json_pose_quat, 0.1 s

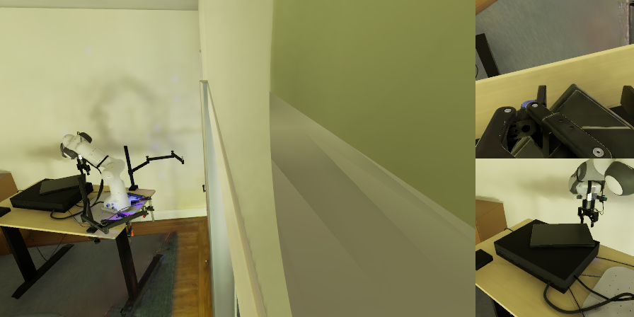R 558 -330 14, -5 7 -100, -97 23 7, 75. Camera -1207 1595 1154, 14 -90 -41, -99 -15 0
{"arm": {"position": [0.558, -0.330, 0.014], "rotation": [0.001, -0.620, 0.784, 0.042], "gripper": 0.075}}

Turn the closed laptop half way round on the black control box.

{"arm": {"position": [0.556, -0.327, 0.013], "rotation": [-0.001, -0.620, 0.783, 0.042]}}
